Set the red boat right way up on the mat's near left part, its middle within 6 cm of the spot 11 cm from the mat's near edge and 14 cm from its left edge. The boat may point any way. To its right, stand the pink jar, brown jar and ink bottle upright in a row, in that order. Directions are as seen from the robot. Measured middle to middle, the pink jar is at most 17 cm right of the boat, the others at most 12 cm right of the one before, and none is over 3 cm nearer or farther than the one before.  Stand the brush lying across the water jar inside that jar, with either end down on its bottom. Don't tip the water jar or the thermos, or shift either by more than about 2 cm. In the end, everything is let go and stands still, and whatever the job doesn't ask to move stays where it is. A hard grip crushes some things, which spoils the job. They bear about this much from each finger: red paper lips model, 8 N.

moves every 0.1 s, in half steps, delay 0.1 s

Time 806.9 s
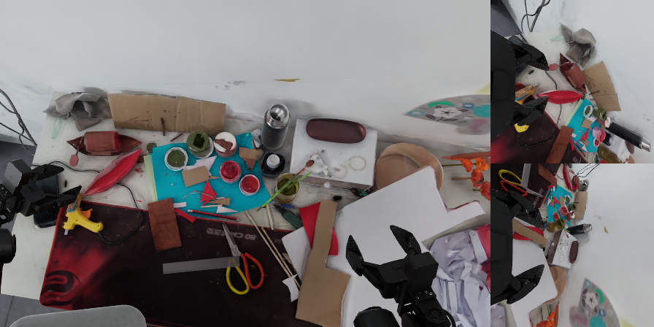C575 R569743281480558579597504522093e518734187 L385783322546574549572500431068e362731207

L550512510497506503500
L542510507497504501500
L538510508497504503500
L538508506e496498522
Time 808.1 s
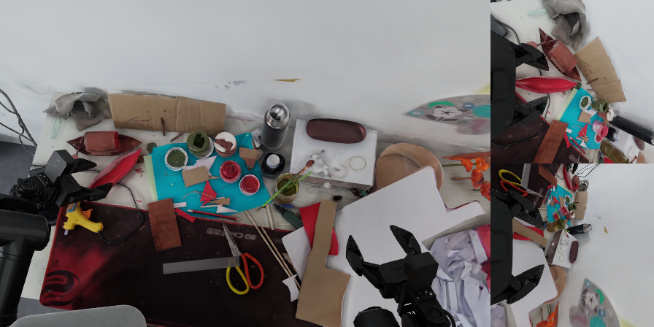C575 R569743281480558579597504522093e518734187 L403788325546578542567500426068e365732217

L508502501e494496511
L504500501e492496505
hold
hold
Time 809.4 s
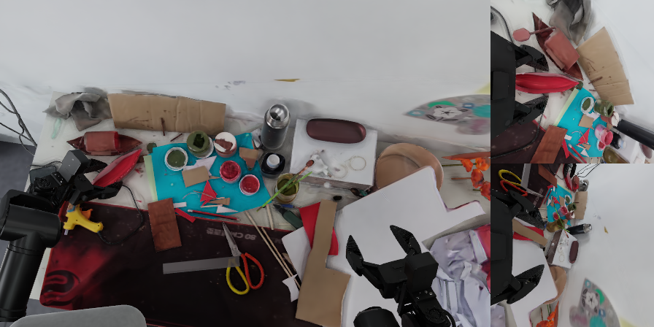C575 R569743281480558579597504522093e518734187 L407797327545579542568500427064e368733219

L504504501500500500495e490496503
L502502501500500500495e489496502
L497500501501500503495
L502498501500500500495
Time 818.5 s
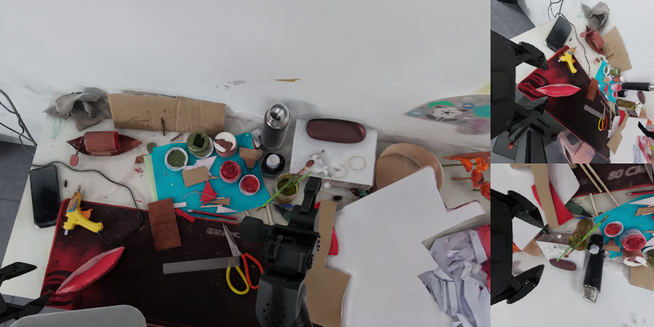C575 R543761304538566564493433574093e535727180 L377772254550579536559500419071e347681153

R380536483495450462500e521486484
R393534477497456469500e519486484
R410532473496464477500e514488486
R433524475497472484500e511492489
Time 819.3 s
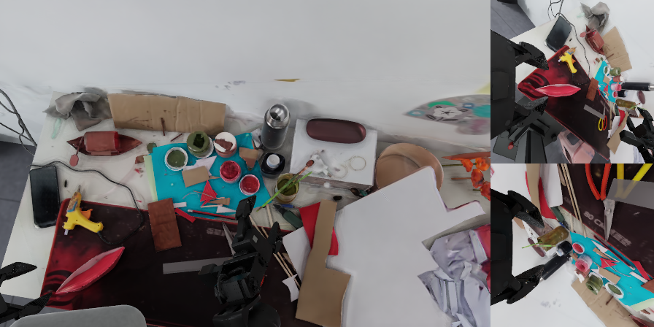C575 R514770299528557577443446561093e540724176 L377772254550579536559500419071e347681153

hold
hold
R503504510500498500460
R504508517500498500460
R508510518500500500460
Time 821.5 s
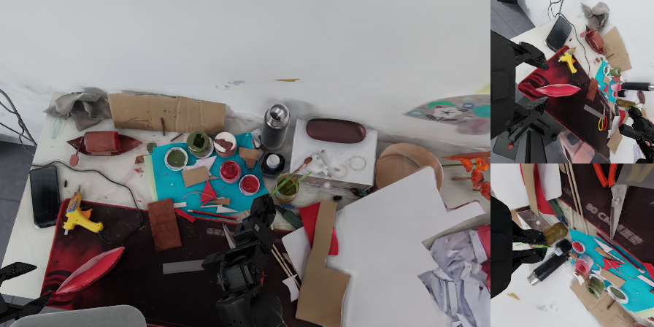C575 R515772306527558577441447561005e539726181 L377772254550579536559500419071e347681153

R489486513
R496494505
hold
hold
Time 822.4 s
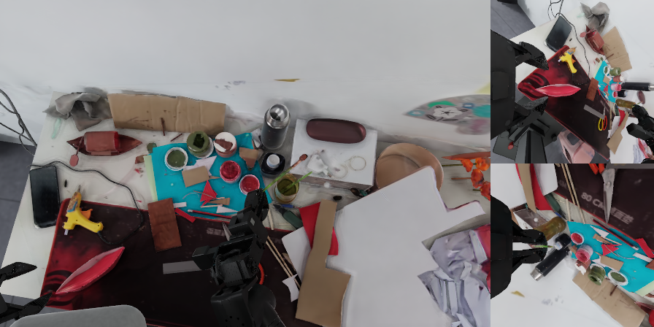C575 R511766307524561576451441564005e536728184 L377772254550579536559500419071e347681153

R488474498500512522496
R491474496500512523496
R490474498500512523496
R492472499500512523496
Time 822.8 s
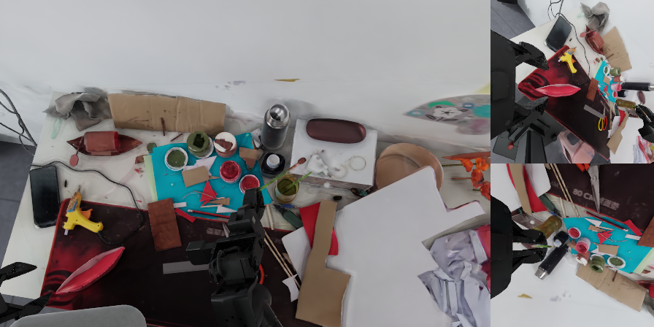C575 R508761307520565574466434567005e533729184 L377772254550579536559500419071e347681153

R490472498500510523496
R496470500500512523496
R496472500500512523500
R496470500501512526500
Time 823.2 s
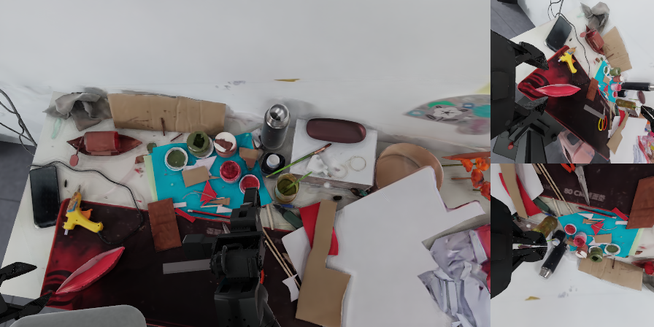C575 R506756307515568572483430570000e530730184 L377772254550579536559500419071e347681153

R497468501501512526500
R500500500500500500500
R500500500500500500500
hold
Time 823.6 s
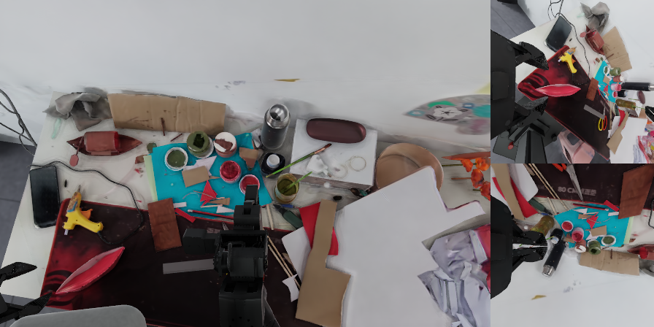C575 R506752307511569571493429570000e528731185 L377772254550579536559500419071e347681153

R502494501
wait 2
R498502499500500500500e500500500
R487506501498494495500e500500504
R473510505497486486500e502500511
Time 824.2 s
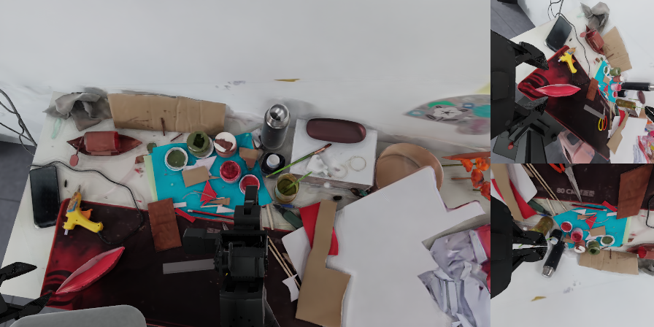C575 R505752307510570571493429570000e527731185 L377772254550579536559500419071e347681153

R460516509497478480500e502502518
R450524507495472473500e504500523
R445530505494468466500e506500530
R440536501492462459500e506500534
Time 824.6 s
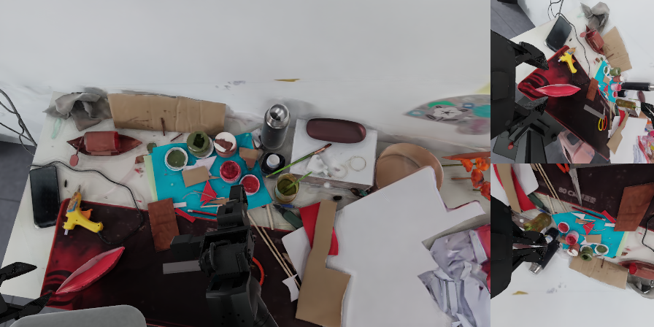C575 R496756308510570571470434569000e528732189 L377772254550579536559500419071e347681153

R439544498490458452500e507498539
R445552494490458447500e506498541
R452558491490456441500e507496543
R466562487490454434500e509494544
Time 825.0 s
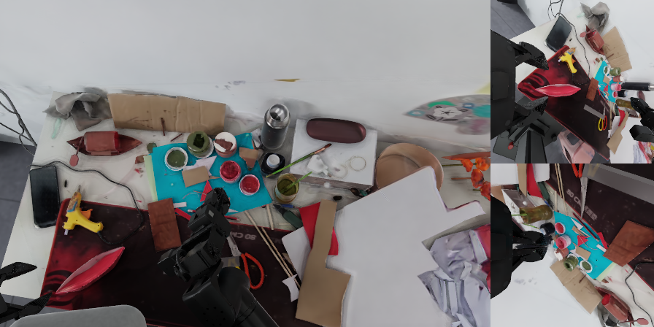C575 R484766307514570569430458557000e529731196 L377772254550579536559500419071e347681153

R482564485490452430500e511492545
R499562485489454426500e511490545
R518558487491456422500e511490545
R533550493494458419500e511488545
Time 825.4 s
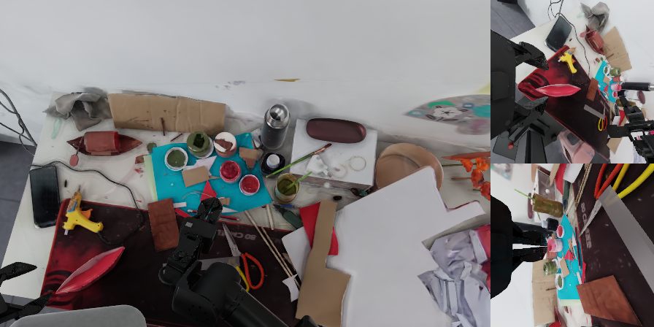C575 R481778304526565571405506529000e531730205 L377772254550579536559500419071e347681153

R550540497495462417500e512486543
R561528502495464417500e512484541
R569512511499466416500e513484539
R573498517500470419500e513482535
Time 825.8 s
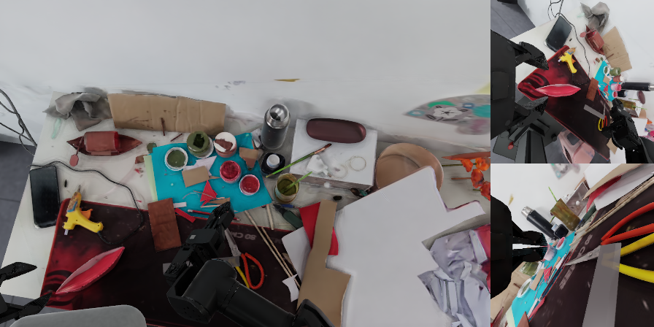C575 R492785304540547579422562503000e533727214 L377772254550579536559500419071e347681153

R572488519501474423500e511482532
R569478522504476427500e512482530
R562472521504480433500e512484526
R554468522505484440500e509486522
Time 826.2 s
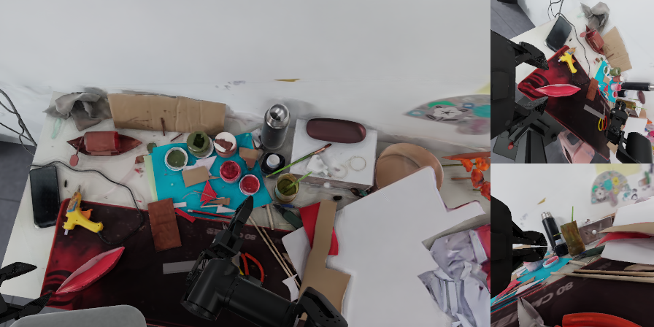C575 R506782307544522587467594493000e535724220 L377772254550579536559500419071e347681153

R544468521504486448500e507486520
R535474515503490458500e509488516
R526478512504492472500e507492511
R516486508502496484500e507494505
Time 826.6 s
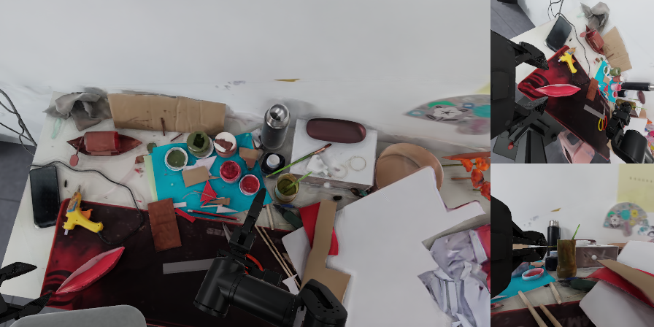C575 R513776311540505592501600495000e536722224 L377772254550579536559500419071e347681153

R510496502500498494500e504498501
hold
hold
hold
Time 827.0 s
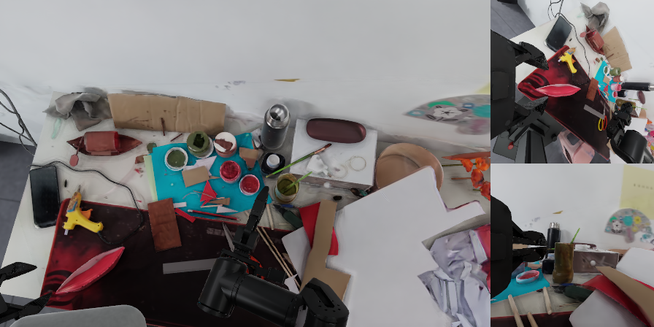C575 R515775312539502592506600496000e536721224 L377772254550579536559500419071e347681153

hold
R507504509500502500524
R510510519500502500524
R512508526502500501520
R512508526502500501508
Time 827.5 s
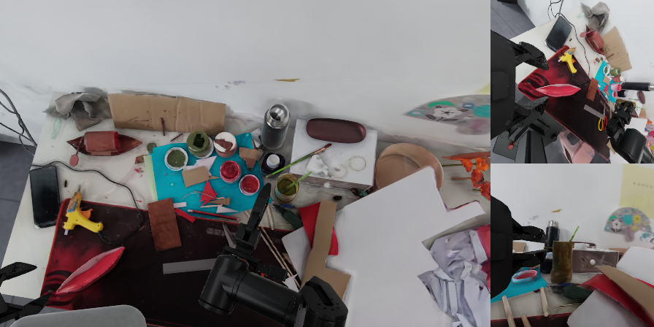C575 R516776314539502592505600495019e536721225 L377772254550579536559500419071e347681153

R512506524
R510504525
R504500517
R503498514e499502497
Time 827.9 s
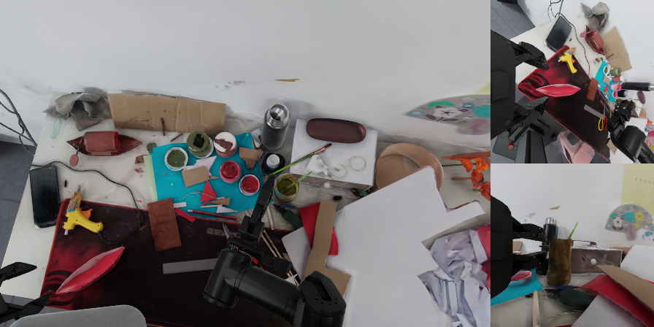C575 R519778319540502592505600496024e536720228 L377772254550579536559500419071e347681153

R504502517e498502499
R507504511
R504500508
R498498506500500500476
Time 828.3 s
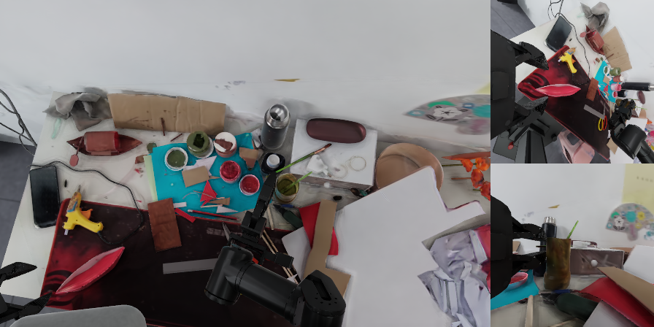C575 R520778321540502592505600496024e535720228 L377772254550579536559500419071e347681153

R497500501500500500476
R497502501500500500485
hold
hold
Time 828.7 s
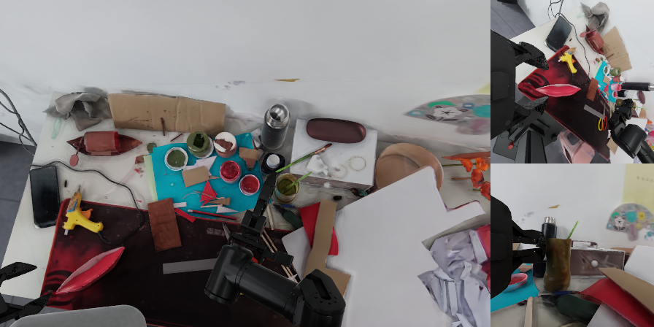C575 R520777322540502592505600496004e535720228 L377772254550579536559500419071e347681153

hold
R500496500
R500490500
R502480501
R504472500
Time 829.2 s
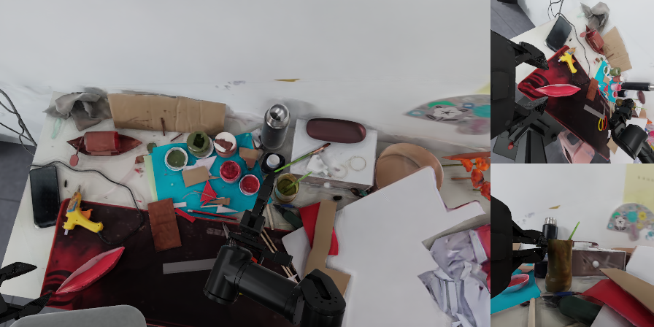C575 R519776322539502592505600496004e536719228 L377772254550579536559500419071e347681153

R504468501
R504468501
R504468501
R504470500
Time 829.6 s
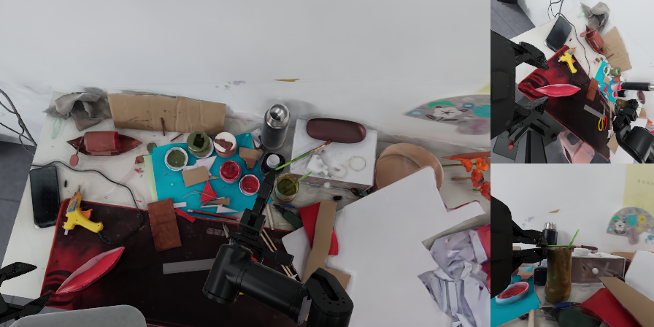C575 R519771322539502592505600496004e538718228 L377772254550579536559500419071e347681153

R504482500
R504494501
hold
hold
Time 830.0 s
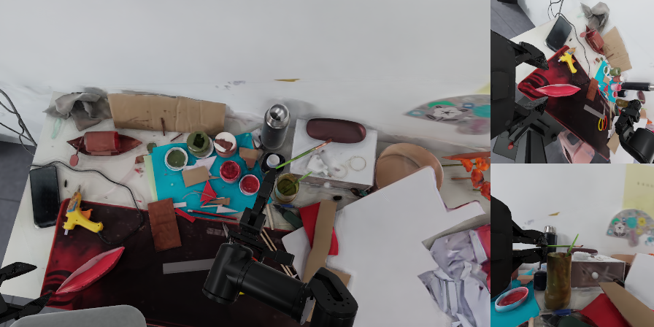C575 R520768322539502592505600496004e540717228 L377772254550579536559500419071e347681153

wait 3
R499490497500500504497
R493484495498500510497
R489478496497502514497
R486476497496502516497
R487474495496502516497
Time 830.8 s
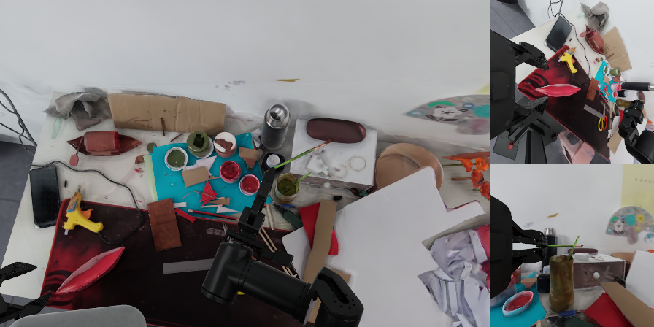C575 R518764322540506592498600495004e542716228 L377772254550579536559500419071e347681153

R488476491496502516497
R488478493498502516497
R488478493497502518497
R490476492496502518497
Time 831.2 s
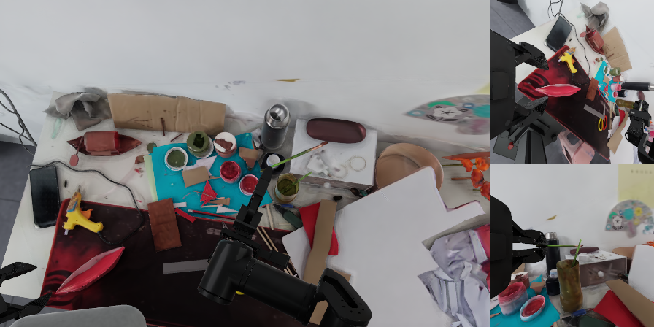C575 R516759321540513591486599493004e544715227 L377772254550579536559500419071e347681153

R490474492496502518497e515488501
R489474494496502518497e514488503
R494472500499502515497
R494472498499502515497
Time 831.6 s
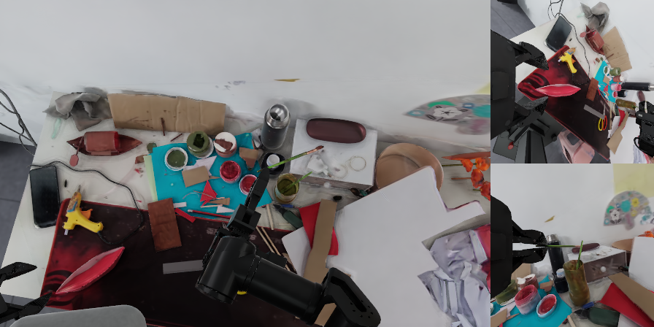C575 R513754319539521590474596489004e546713227 L377772254550579536559500419071e347681153

R494474493498502516497
R494472493497502518497
R495474492496502518497
R496472492497502518497e516486502
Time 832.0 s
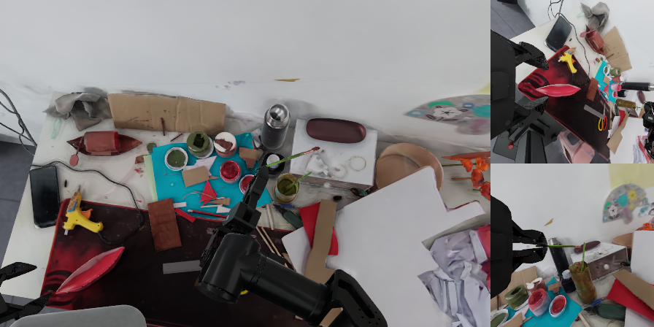C575 R512749318538527589462592488004e548713226 L377772254550579536559500419071e347681153

R498472493497502520497e520480503
R501468498497502520497
R499466497499504519497
R500470494499504521497
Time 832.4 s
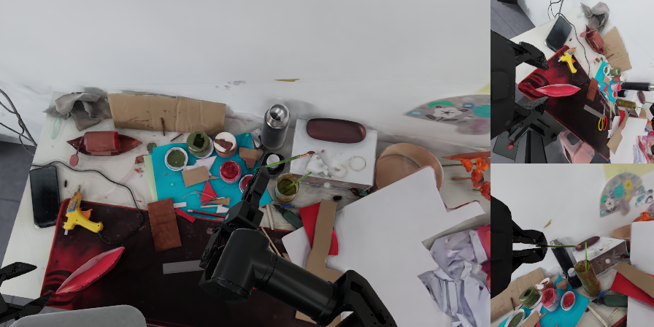C575 R511743317534535587450585486004e551710225 L377772254550579536559500419071e347681153

R499474491496502522497e525474501
R501472492496502522497e531466503
R503472497498502516497
R504474495497504518497
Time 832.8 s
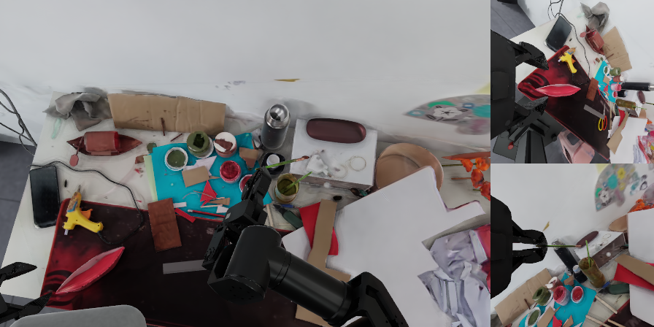C575 R511738315530543585437576484004e555706225 L377772254550579536559500419071e347681153

R505472493496504522497
R507470492497504525497e536460490
R511474489496504526497e541456481
R513472488495502526497
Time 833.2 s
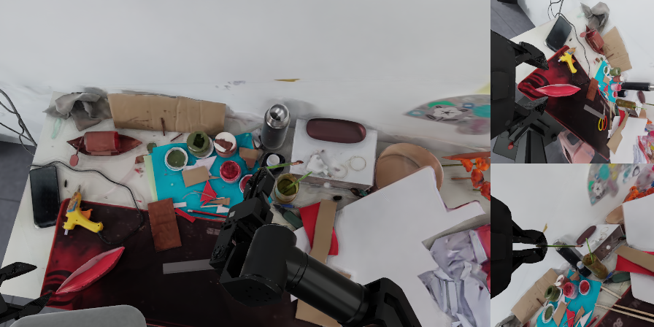C575 R512734313524550583425563483004e560700222 L377772254550579536559500419071e347681153

R511474489495502524497
R515480489496504526497
R515484482495504530497
R516488485496504522497
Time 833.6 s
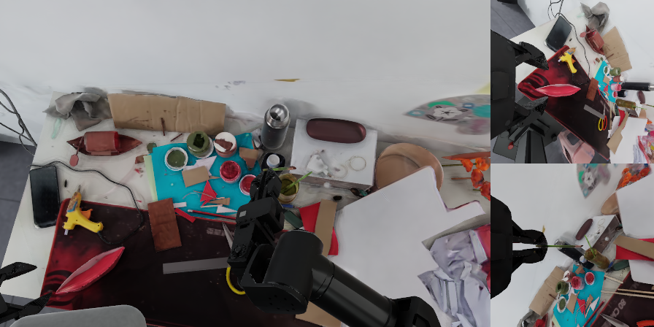C575 R514729311515558580413546483004e567693216 L377772254550579536559500419071e347681153

R519494484494504521497
R518502479492504527497
R523502483495504524497
R521512489496502518497
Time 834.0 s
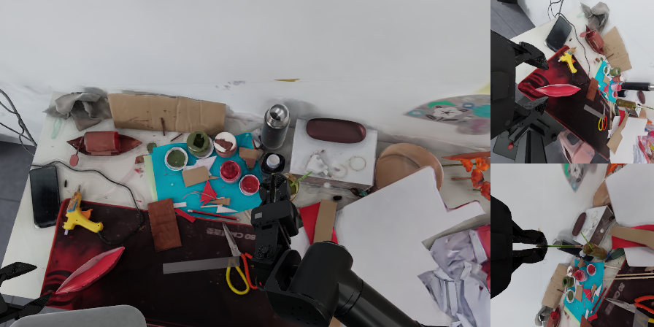C575 R517728308505563578406529483004e573685206 L377772254550579536559500419071e347681153

R523520496496502516497
R524522498496504518497
R527524497494504517497
R522520498496502511497
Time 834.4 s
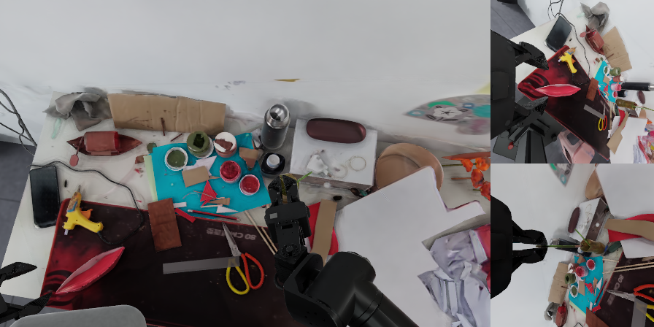C575 R521730307498565576402515484004e577677198 L377772254550579536559500419071e347681153

R519522501497502507497
R514526503497502507497
R516528504497502507497
R516530504496500509497
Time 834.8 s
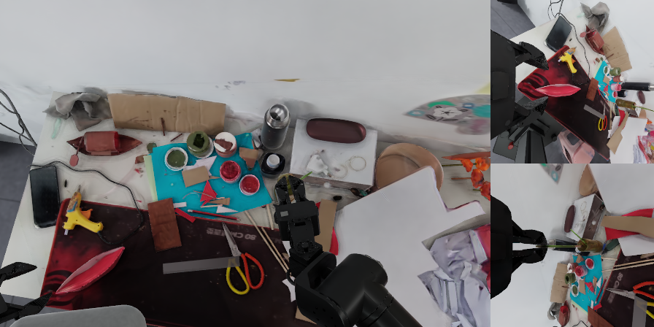C575 R524734308494566575401508485004e577673195 L377772254550579536559500419071e347681153

R516530504496502509497
R516530502496502509497
R514530503496500509497
R516526502498502506497
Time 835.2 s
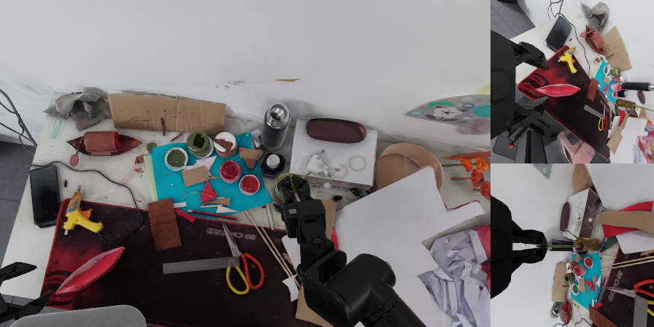C575 R527739309489567574401501485004e578672194 L377772254550579536559500419071e347681153

R508528501
R500532500
R496534500
R496534500
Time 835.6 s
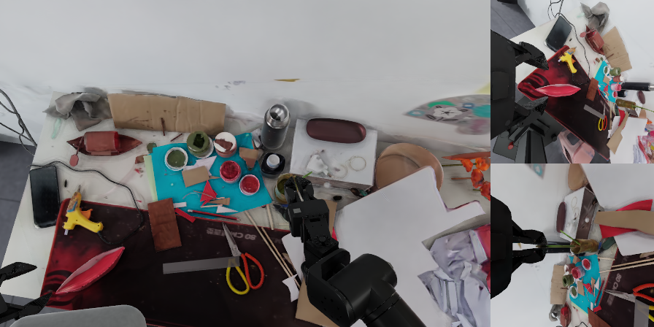C575 R529745310489567574401499486004e577674194 L377772254550579536559500419071e347681153

R496534500
R496532500
R495532502
R495532502
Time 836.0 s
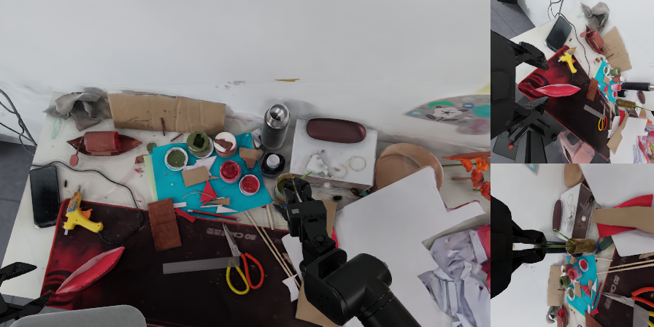C575 R528751311489567574401499486004e576679194 L377772254550579536559500419071e347681153

R496524500
R496516499
R496508499499500502521
R496506499499500502521
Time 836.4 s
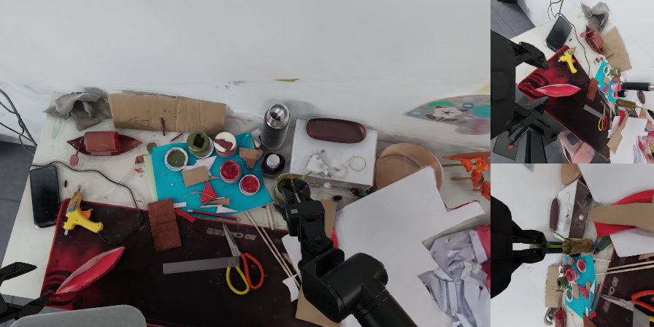C575 R528754311489567574401499486005e576681195 L377772254550579536559500419071e347681153

R496504499499500502517
R496504499499498502507
R497500497
R499496497
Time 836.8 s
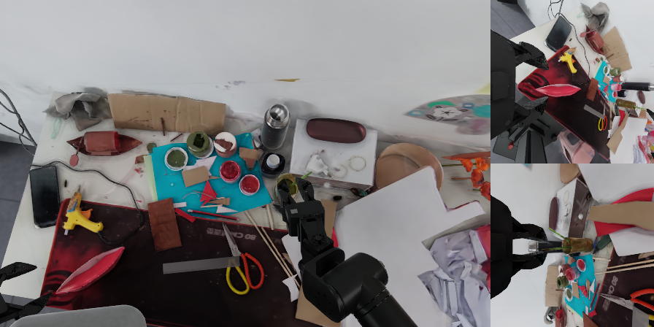C575 R528755311489567573401498486024e576681195 L377772254550579536559500419071e347681153

R499484497
R500474496
R501468498
R501468498
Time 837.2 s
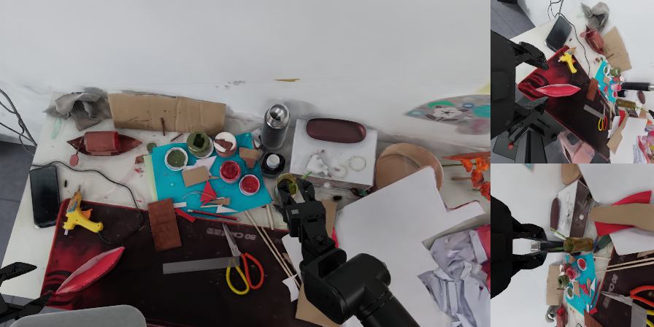C575 R528751310488567573401498486024e576679194 L377772254550579536559500419071e347681153

R501468498
R501468496
R501468496
R501470498
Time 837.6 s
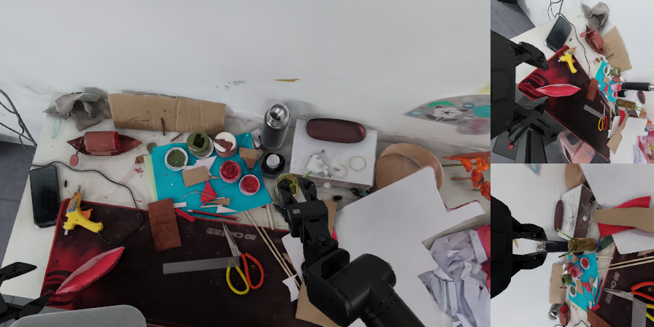C575 R528746310488567573401498486024e577674194 L377772254550579536559500419071e347681153

R500474500503500499540
R501478498501500498540
R500486500500500500540
R499492502500500500532
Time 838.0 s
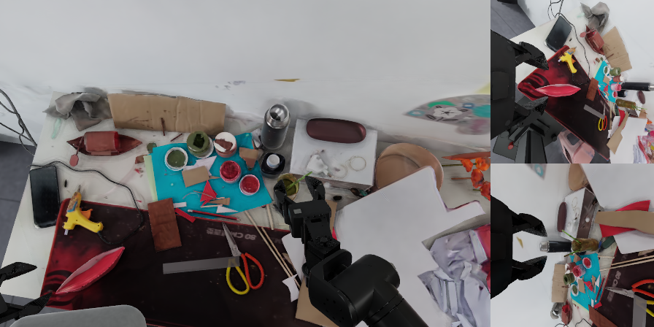C575 R528741309489567573401498486057e578671193 L377772254550579536559500419071e347681153

R500498500500500500521
R500498500502500501511
hold
R497504497
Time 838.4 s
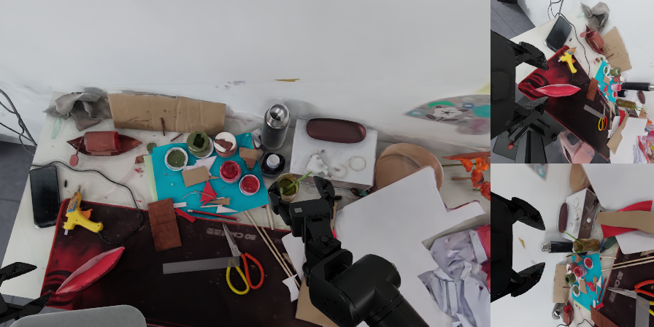C575 R528740310489566574401498487084e578671193 L377772254550579536559500419071e347681153

hold
hold
Re500500500
R498502495497500503500e500498500
R498504493495502507500e501496498
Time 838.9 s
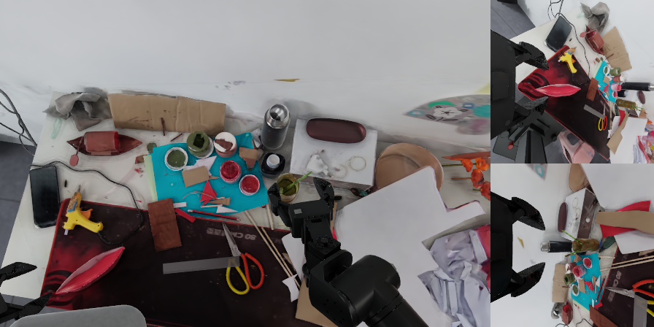C575 R528741309488567573401498486084e578670193 L377772254550579536559500419071e347681153

R500508487492504510500e501492496
R502512484490506515500e502488494
R500512483489506517500e501484492
R500512478487508518500e502482494
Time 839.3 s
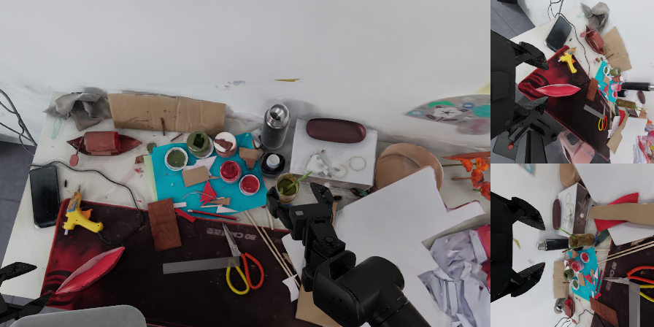C575 R527743306483570569401488489084e578669192 L377772254550579536559500419071e347681153

R497508480485510522500e502480494
R496506482486510527500e502478494
R494504483485512529500e501474496
R493500485485514529500e500474500
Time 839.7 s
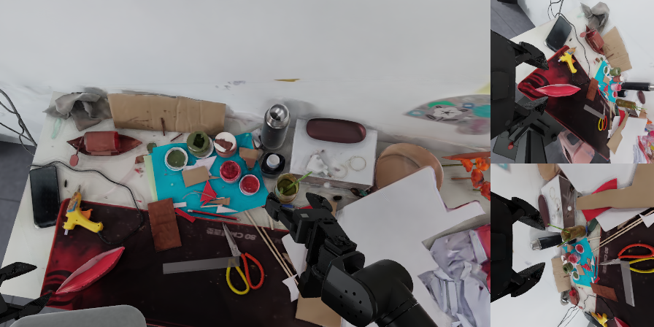C575 R524744301474573563405468498084e578665191 L377772254550579536559500419071e347681153

R489490494486514531500e500470504
R488488498485516533500e500466511
R485488501485518535500e500460517
R481486506487518536500e499466521
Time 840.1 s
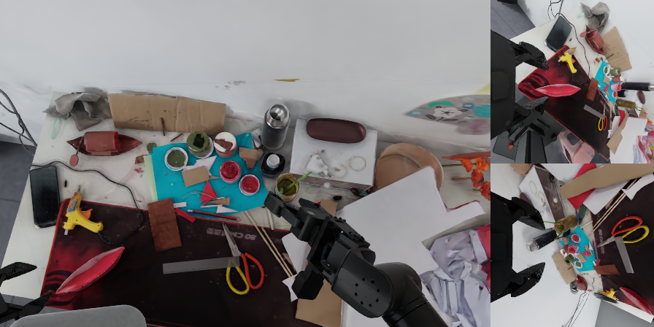C575 R520742300462572559417446512084e578659192 L377772254550579536559500419071e347681153

R479480516489518536500e498472523
R479478526489520536500e497476531
R478476537488522538500e497480537
R474476541488522538500e495484541
